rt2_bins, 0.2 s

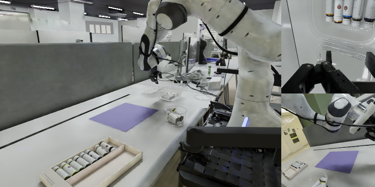R 575 -392 142, -1 -57 -82, 10 81 -57, 56. Camera 20 758 417, 50 -82 -28, -85 -52 0

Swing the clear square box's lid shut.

0 145 138 122 110 134 123 94
